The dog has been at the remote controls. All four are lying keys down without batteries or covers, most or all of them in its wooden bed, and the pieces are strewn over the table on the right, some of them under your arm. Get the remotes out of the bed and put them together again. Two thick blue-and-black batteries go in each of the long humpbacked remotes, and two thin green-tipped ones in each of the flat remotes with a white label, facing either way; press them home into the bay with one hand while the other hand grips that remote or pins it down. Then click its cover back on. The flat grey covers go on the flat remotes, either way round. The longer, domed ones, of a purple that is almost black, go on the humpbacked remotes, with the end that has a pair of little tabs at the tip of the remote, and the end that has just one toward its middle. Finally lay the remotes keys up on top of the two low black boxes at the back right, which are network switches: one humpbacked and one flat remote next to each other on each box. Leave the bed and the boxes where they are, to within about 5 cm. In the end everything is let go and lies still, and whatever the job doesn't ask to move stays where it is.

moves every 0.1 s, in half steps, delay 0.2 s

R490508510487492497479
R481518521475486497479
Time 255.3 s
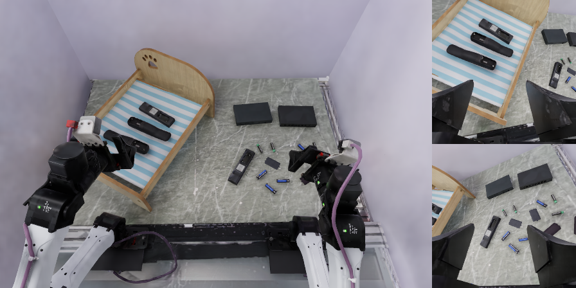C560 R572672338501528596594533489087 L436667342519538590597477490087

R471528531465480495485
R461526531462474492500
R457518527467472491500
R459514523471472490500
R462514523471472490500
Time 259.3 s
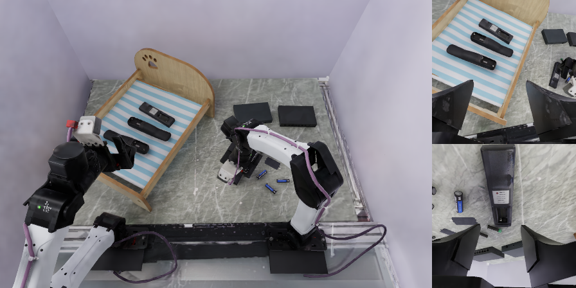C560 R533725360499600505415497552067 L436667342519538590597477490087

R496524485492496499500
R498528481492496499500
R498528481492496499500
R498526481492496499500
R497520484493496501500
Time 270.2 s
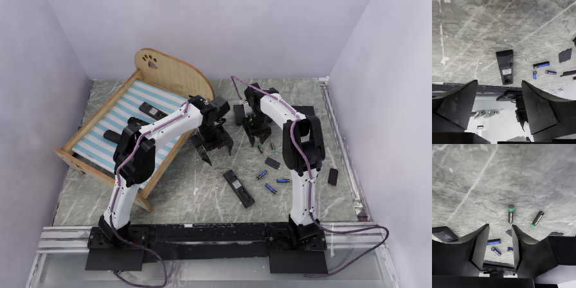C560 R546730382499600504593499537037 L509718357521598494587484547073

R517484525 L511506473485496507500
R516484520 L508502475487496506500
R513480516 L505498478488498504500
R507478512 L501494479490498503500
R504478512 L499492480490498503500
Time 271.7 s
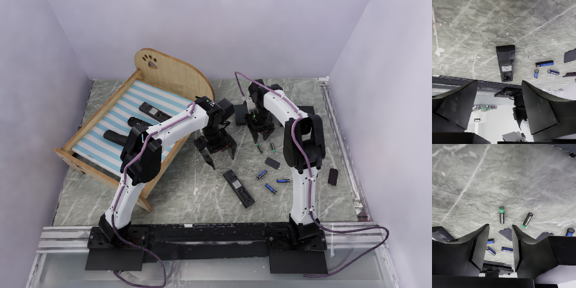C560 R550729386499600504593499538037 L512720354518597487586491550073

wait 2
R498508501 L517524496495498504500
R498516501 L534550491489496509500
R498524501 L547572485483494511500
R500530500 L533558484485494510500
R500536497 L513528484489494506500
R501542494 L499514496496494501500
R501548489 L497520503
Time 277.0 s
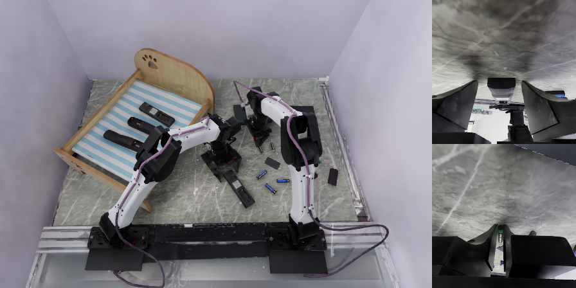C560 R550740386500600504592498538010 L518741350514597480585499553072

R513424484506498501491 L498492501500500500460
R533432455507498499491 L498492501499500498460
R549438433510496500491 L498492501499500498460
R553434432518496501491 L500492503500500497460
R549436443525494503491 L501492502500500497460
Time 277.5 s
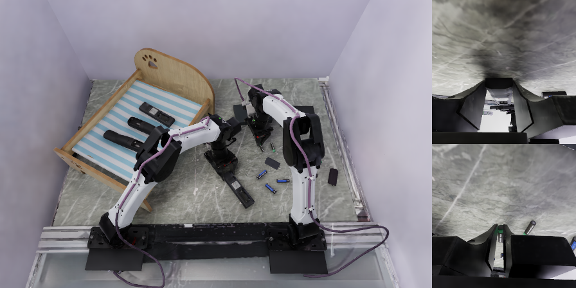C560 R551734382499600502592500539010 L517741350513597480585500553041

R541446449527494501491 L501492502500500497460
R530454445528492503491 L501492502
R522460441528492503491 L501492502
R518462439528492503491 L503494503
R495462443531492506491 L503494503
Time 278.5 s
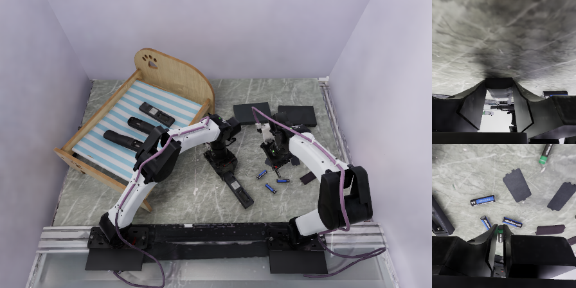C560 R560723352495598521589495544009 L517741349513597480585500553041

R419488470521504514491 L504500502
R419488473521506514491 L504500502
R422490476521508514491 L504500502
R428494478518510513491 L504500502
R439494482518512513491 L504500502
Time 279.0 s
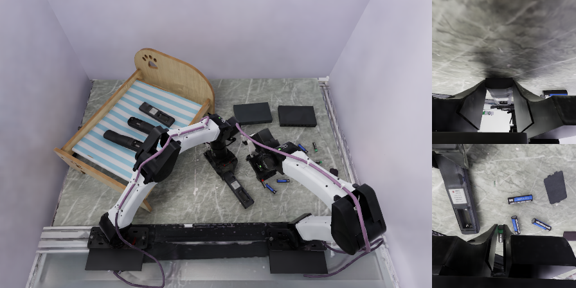C560 R543723341485594529586497551009 L517740349513597480585499553041

R449494487517512512491 L504500502
R458492493517510512491 L504500502
R463490499516510510491
R471490503516510510491
R479494509515510509491
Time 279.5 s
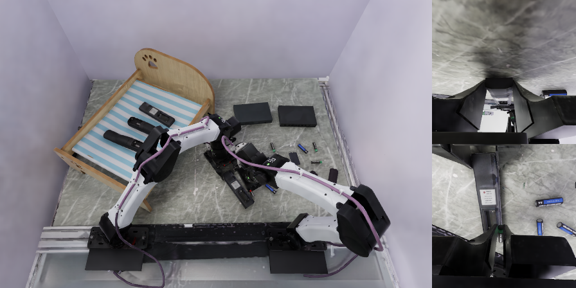C560 R533725334481592533585499552009 L517740350513597481585499553041

R489500512512508506491
R494502515512508506491
R493504516509506505491
R493508513509506505491
R491504515509504505491
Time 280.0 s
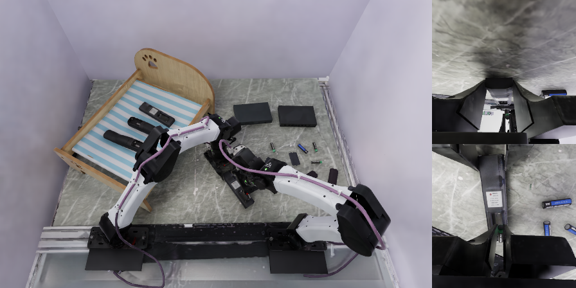C560 R531727333480591535587499550009 L517740350513597481585499553041

R493500513508504504491
R493496513508504504491
R493494513508504504492
R494494512508504504492
R494494512507504502492
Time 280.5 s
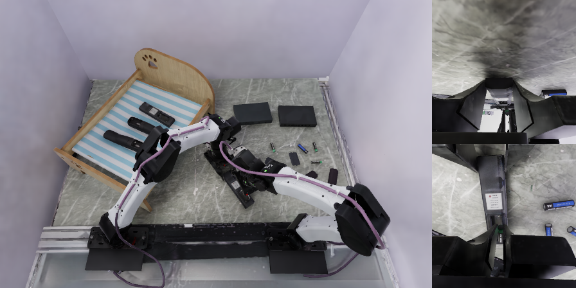C560 R531728334479591536587500550009 L517740350513597480585499553041

R498494510507504502492
R498494507506504501492
R498496504
R498496501
hold
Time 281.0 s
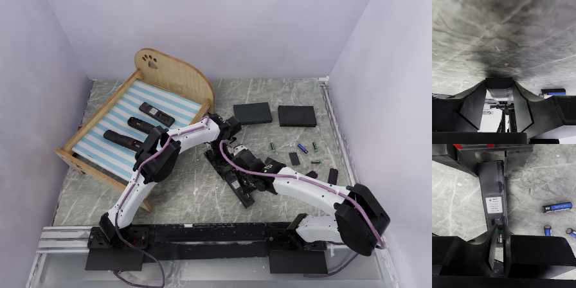C560 R530728335479590539588499548009 L517740350514597481585498553041

hold
hold
R494508499500496500492
R490516500500494500492
R493522498500494500492
R499526493
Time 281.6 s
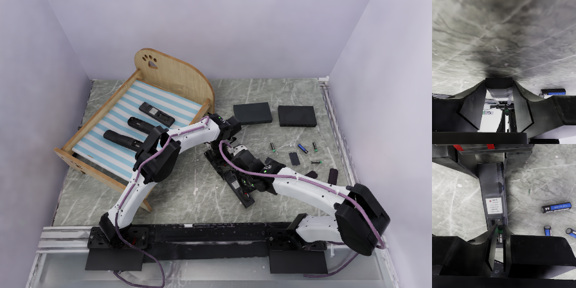C560 R530728335479589540588499548009 L517740350514597481585498553041

R506524488
R507518487
R507512487
R509508485
R509510485
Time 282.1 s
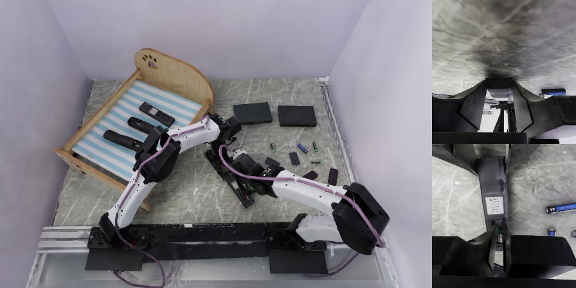C560 R530731334479589540587499549009 L517740350514597481585498553041

R507514484
R509514485493498498492
R509514485493498498492
R509512485493498498514
R509512485493498498507
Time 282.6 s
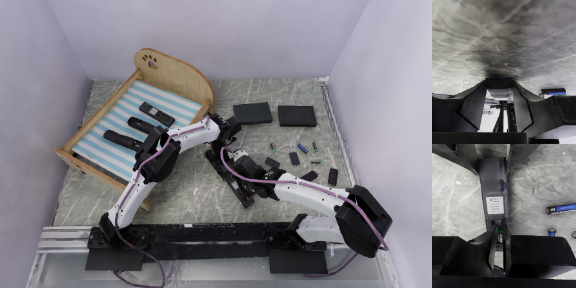C560 R530731334477588542587499549009 L518740350514597481585498553041

R509512485492498496506
R506508488493498498500
R504506489493498498500
R504506492
R505504493
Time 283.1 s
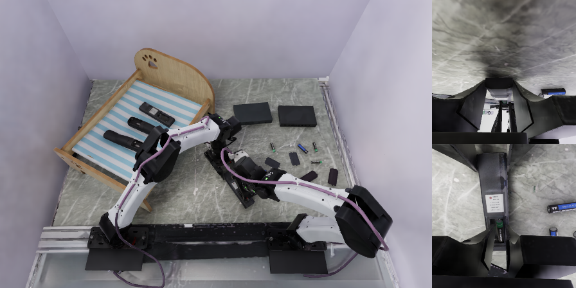C560 R531732333477588541587499550016 L518740350514597481585498553041

R500484503
R494464512
R488468517502498499500
R478472523504494502500
R476488522504490502500
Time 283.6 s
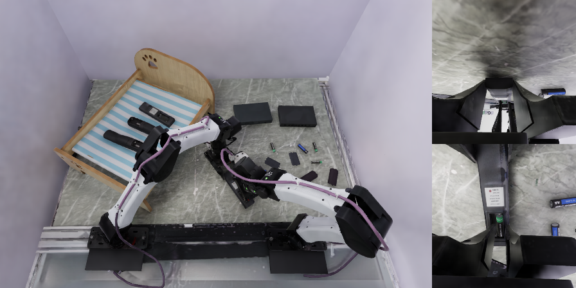C560 R531732331479590537586499551016 L518740350514597481585498553041

R478496520504488502500
R476490522505490503500
R476484524508494507500
R477480526509496508500
R476478527511498507500
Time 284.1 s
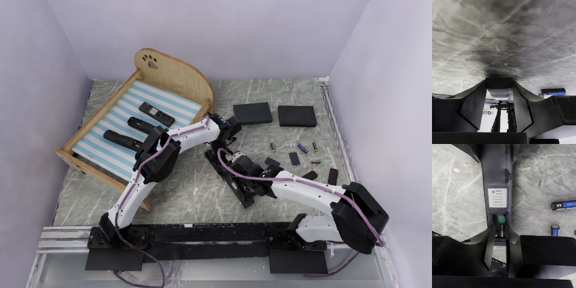C560 R531733331480592534584499554016 L518740350514597481585498553041

R477478526511498507500
R477478526511498507500
R480480526511498507500
R485486520508500507500
R493494511
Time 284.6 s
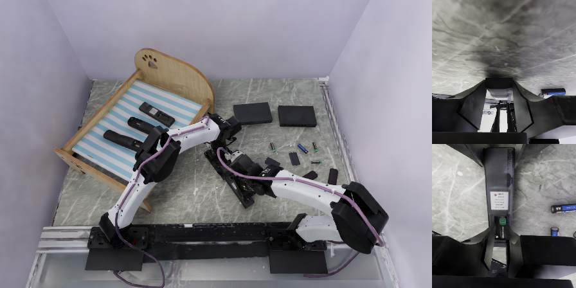C560 R529731332478591535584499555016 L518740350514597481585498553041

R499498506
hold
hold
hold
hold
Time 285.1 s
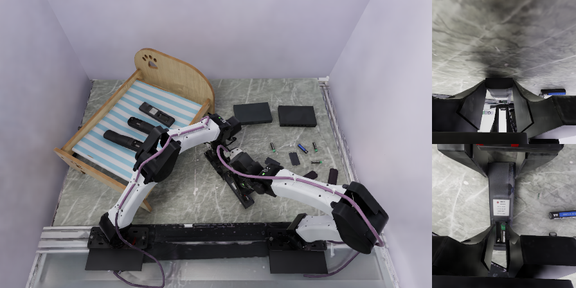C560 R528730334475589538583500555016 L518740350514597480585498553041

R502500499499500498484
R502500499499500498484
R502500499499500498491
hold
R503502497
R503502497
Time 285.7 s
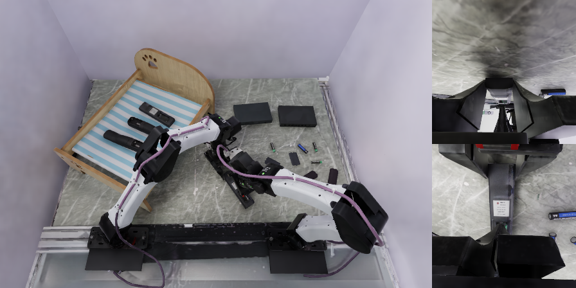C560 R528730334475589538584500555000 L518740350514597480585498553041

R511510494
R517516489500504497500
R517518489
R519522485
R521524481
R521526481496502498500
R517526483
R516528485495502497500
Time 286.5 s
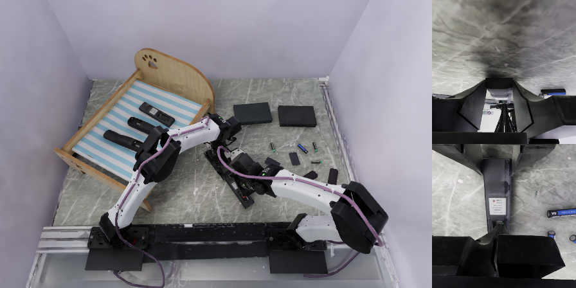C560 R529731334477590538584498554000 L517740350514597481585498553041

R516534482493502495500
R518536481492502493500
R519536482492502493500
R519534482492502493500
R519532479493502495500
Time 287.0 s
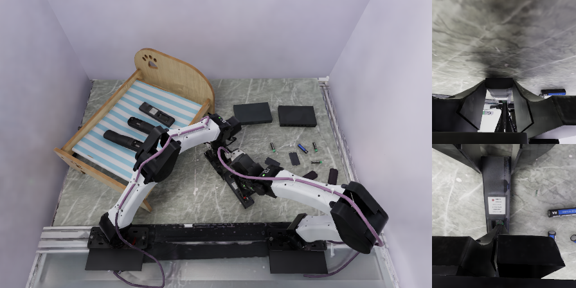C560 R530732333478590538584498554000 L517740350514597481585499553041

R519532479493502495500
R519532479493502495500
R519532479493502495500
R519530479492502493500
R517520483492502493500
R517520483492502493500
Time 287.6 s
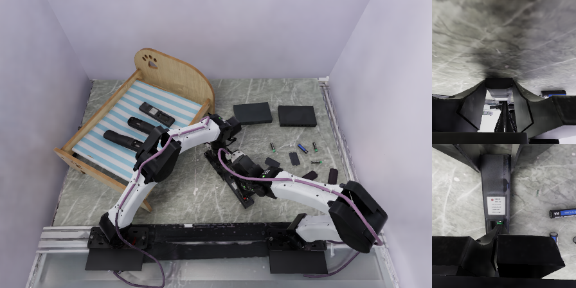C560 R530734333477590538584498554000 L517741350513597480585499553041

R517520483492500493500
R517520483492500493500
R517520483492500493500
R517520483492500493500
R517520483492500493500
R517520483492500493500
R516520482492500493500
R517520483492500493500
R509480492496500495500
R500438500500500500500
R510430528501506502536
R515424557504514505536
R514432578506518508530
R517446581506516508500
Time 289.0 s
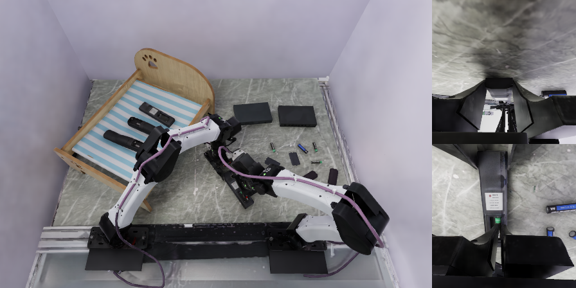C560 R532730334480590538586498552020 L517741350513597480585499552041

R517458581506514508500
R517462579508512507500
R519462585512512508500
R520460592516510510500
R520460595519510511500
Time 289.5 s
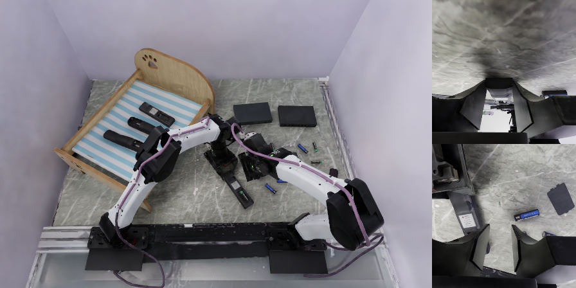C560 R540727348487590541593497536036 L517741350513597480585499552041

R526462600520512509500
R527462601523510510500
R528462598525510508500
R535464598522504508500
R536464596519498508500
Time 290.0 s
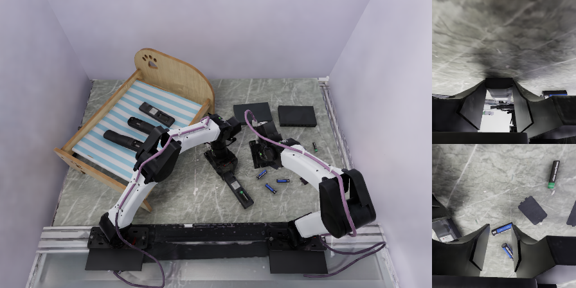C560 R548727359492589544597497524036 L517741350513597480585499552041

R538466595519492508500
R539470590519490508500
R531474577518486506500
R525474572518486506500
R517470569518486506500
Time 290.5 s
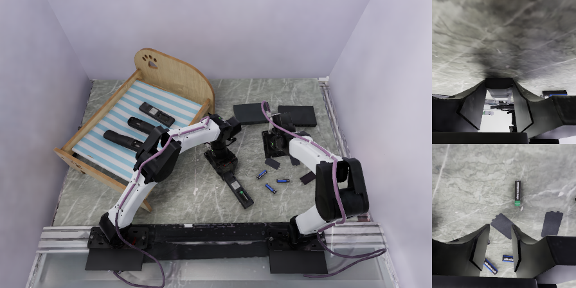C560 R561730371495588547599497517036 L517741350513597480585499552041

R511468565518488506500
R500462557518488506500
R493468549518490506500
R487472544517490505500
R487478541517492505500
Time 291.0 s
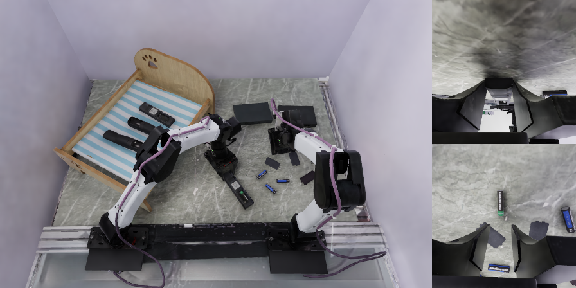C560 R567732375493588547598498518036 L517741350513597480585499552041

R486484537515492503500
R486486534515492503500
R488490530514492504500
R489492524511494504500
R489492519509494505500
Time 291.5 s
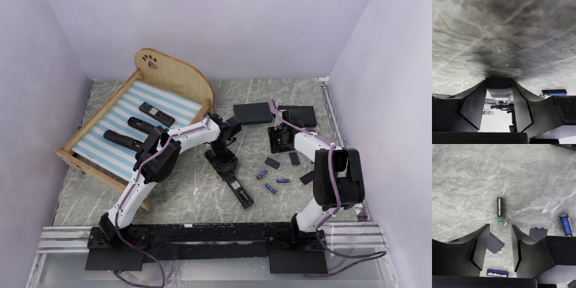C560 R567733378492587549598498519036 L517740350513597480585499552041

R488488517508494504500
R488484517508494504500
R488482517508494504500
R488482517508494504500
R491484518508494504500
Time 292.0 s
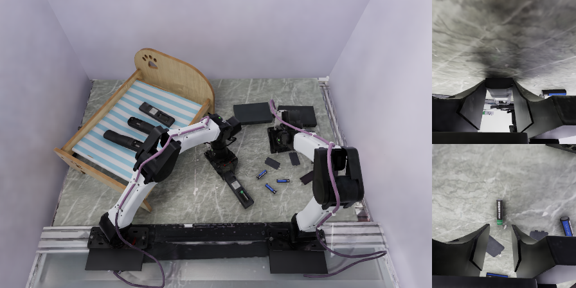C560 R567734379492586550598498520036 L517740350514597480585499552041

R493484516508496504500
R496486514507498502500
R498486510
R498488507
R499490506
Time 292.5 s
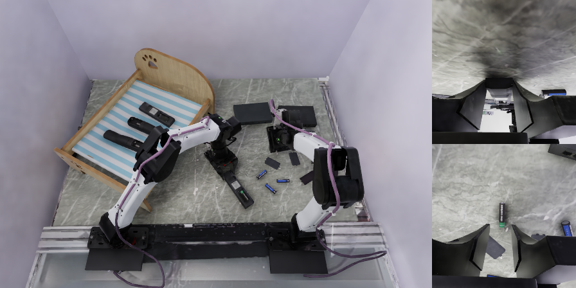C560 R566733380489585551598499522036 L517740350514597480585499552041

R501490507
R502490506
R502490506
R499490506
R499490506
R499492506
R503494503
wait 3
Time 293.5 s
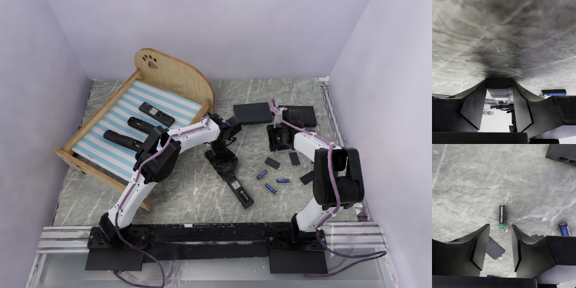C560 R566732381489584553598499522036 L517740350514597480585499552041

R500514500
R503526500
R503534500
R502544496
R501552489492500499500
R502560480489500499500
R503562472486500498500
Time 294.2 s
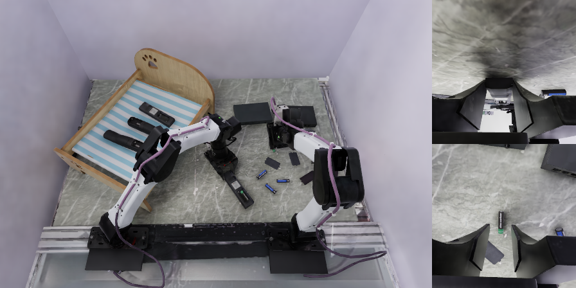C560 R565731384489581557598498522036 L517740350514597480585499552041

R504558466483500498500
R502554465483500498500
R502550465484500500500
R504548466486500498500
R504548466486500498500
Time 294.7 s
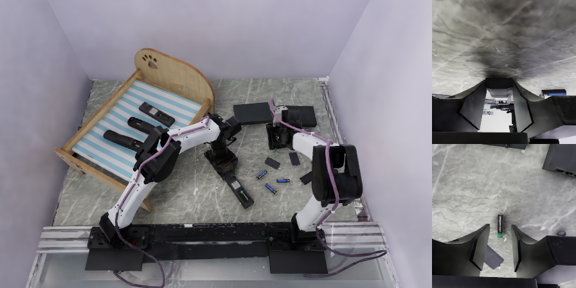C560 R565733384489582557598498522036 L517740350514597480585499552041

R504548466486500498464
R502546468486500498464
R502542470486500498477
R502530478489500499500
R503528475487500500500
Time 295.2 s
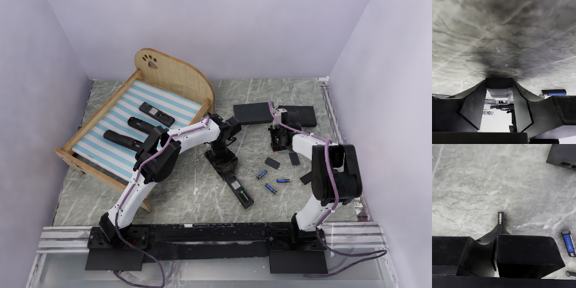C560 R566735383489582556598498522000 L517740350514597480585499552041

R503528472486500498500
R503488475486500498500
R502448478489500499500
R484442454484496500500
R465436438484494500500
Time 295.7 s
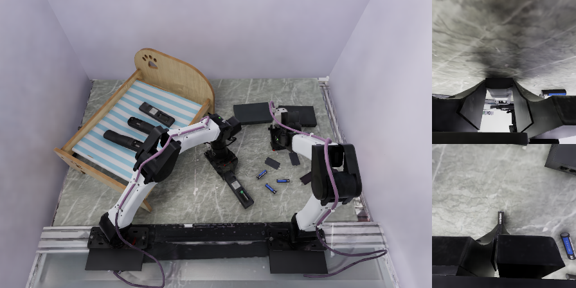C560 R566735384489582556598498522000 L517740350514597480585499552041

R448428439491492502500
R438430439497492503500
R440442432494494502500
R447454425491496502500
R452464415488496502500
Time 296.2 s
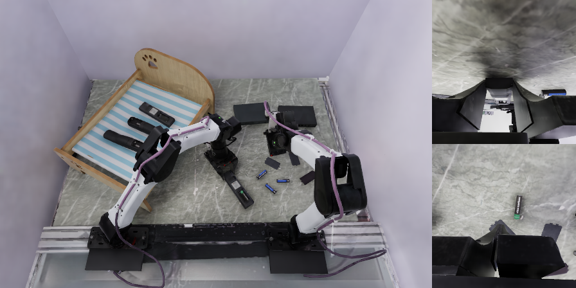C560 R559729372486587547596501528000 L517740350514597480585499552041

R454468411487496500500
R456468410487496500500
R457468411487496497500
R459472410487496497500
R462476408486496496500
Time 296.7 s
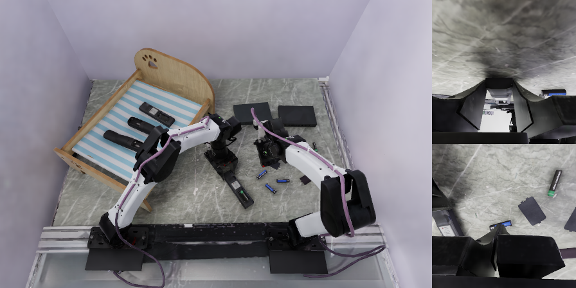C560 R548726357483591538594503535000 L517740350514597480585499552041

R464480408487494493500
R463484409485494491500
R464486411486494488500
R466492417487494487500
R474496429491498489500
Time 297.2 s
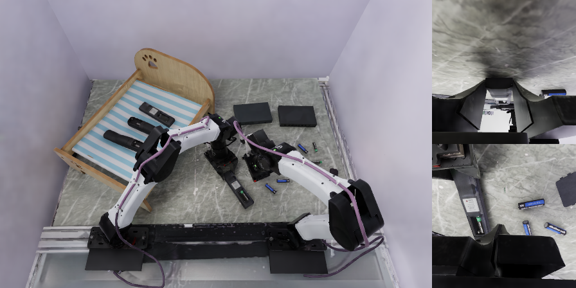C560 R540724342483594529590504543000 L517740350514597480585499552041

R479496445494500489500
R486498457495502491500
R490500465495502491500
R493498472497502493500
R497500484501504494500
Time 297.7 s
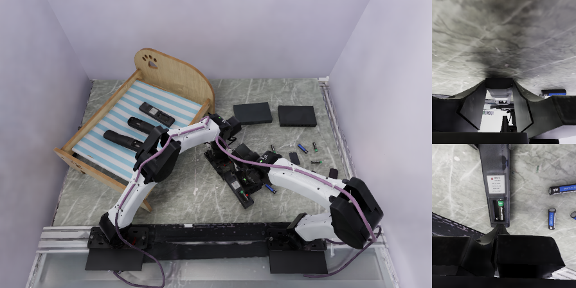C560 R532726328487597519586502551000 L517740350514597480585499552041

R501502492502504496500
R503506497503506497500
R503510500
R498510504
R493504508507502502500
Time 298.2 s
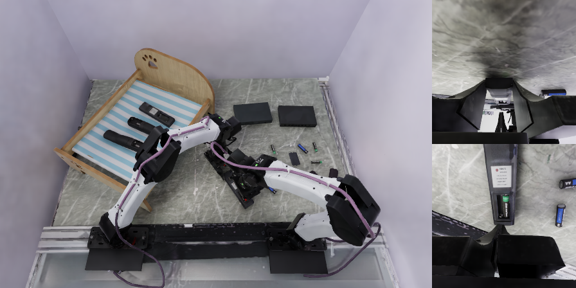C560 R532728325490598517586500551000 L517740350514597480585499552041

R490496510507502502500
R490490510507502502500
R492488509507502502500
R491488508507502502500
R491488508505502503500
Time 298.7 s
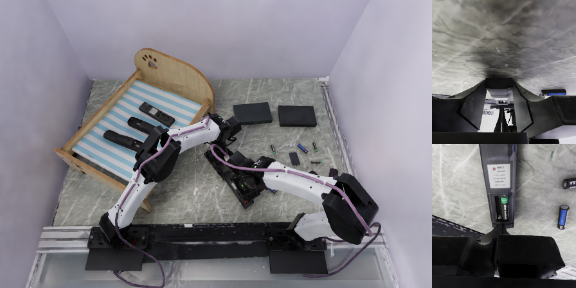C560 R533731324491598516586500550000 L517740350514597480585499552041

R491488508505502503500
R492488509505502503500
R493488508505502503500
R492488506504502505500
R492488506
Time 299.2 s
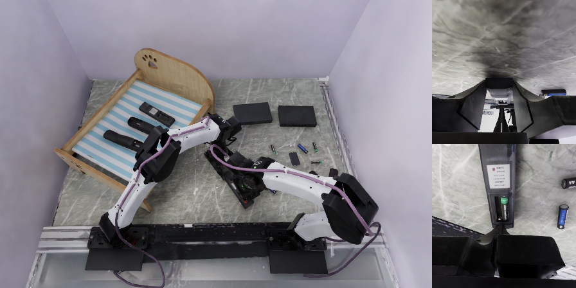C560 R533731324492598517587499550000 L517740350514597480585499552041

R492490506
R494492505
R495494504
R497496503
hold
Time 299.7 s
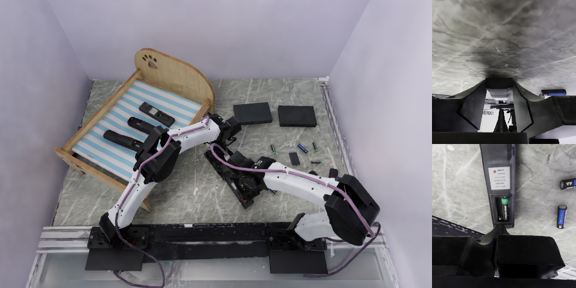C560 R532730325491598519587499549000 L517740350514597480585499552041

hold
R500476500500500500536
R500450500500500500536
R502452499499500498531
R509472492
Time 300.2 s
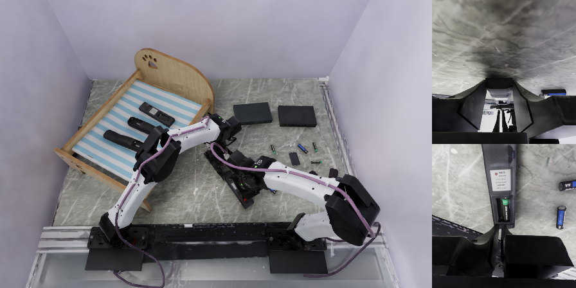C560 R532729325490598519587499549005 L517740350514597480585499552041

R520498484494500492500
R522510480491500489500
R517510483492500491500
R516510487494500492500
R512510490495500494500
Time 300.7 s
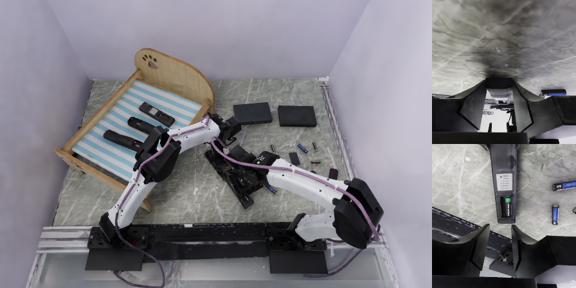C560 R530722327487597521587500549036 L517740350514597480585499552041

R509508492
R508508494
R506508495
R505508496
R505508496
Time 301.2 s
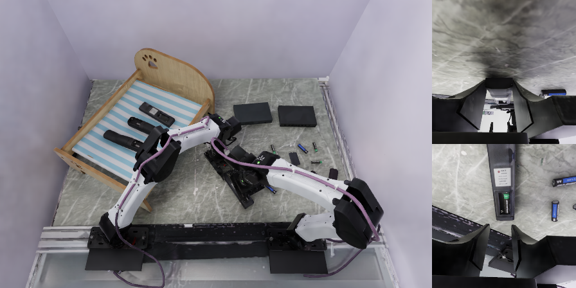C560 R531722326489597520587500549036 L517740350514597480585499552041

R503506497
R503506497
R503506497
R502504499
hold
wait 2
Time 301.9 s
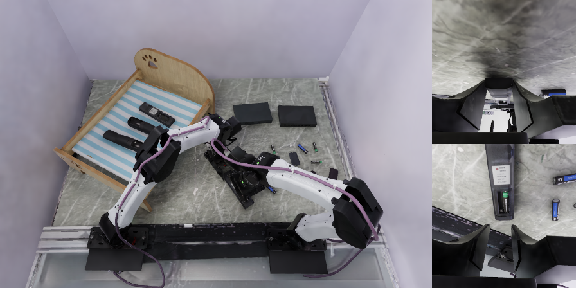C560 R532723325490598519587499549036 L517740350514597480585499552041

hold
R501490530505506506500
R505484560510512512500
R506476585515516516500
R507476602521516519500
R503474606526512520500
R502472611529510520500
R509474613532510518500
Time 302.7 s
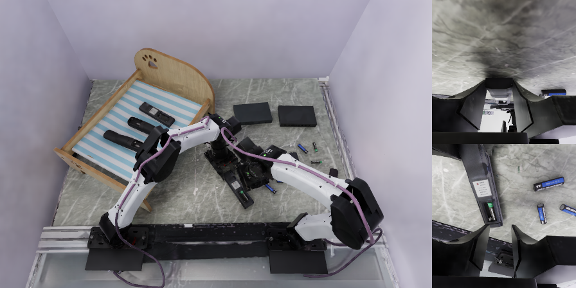C560 R537723334491597523592500539036 L517740350514597480585499552041

R513478615534510516500
R519480616534510514500
R526484612534508511500
R534488609536508507500
R540490604537508504500
